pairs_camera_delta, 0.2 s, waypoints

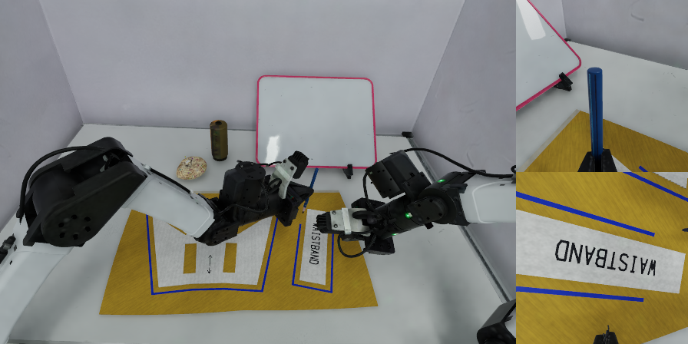R 189 137 689, -41 42 81, 1 -89 46, 0. L 109 44 734, 83 -19 53, 53 56 -63, 6. Camera 620, 4 -76 -65

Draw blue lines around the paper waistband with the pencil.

R: position x=-22 y=-9 z=-6 rotation rx=+16.7 ry=+3.0 rz=-0.4 | L: position x=+0 y=+9 z=+3 rotation rx=-0.6 ry=-1.1 rz=+0.5 grip=-6
